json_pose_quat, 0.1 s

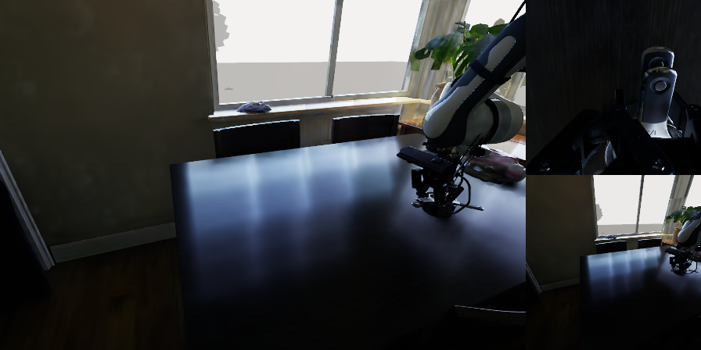R 540 -214 38, -1 -2 -100, 99 -14 0, 43. Camera 208 516 444, 79 -43 -44, -47 -88 1
{"arm": {"position": [0.540, -0.214, 0.038], "rotation": [0.007, 0.754, 0.656, -0.011], "gripper": 0.043}}

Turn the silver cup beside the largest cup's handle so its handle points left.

{"arm": {"position": [0.540, -0.212, 0.041], "rotation": [0.007, 0.754, 0.657, -0.010], "gripper": 0.044}}
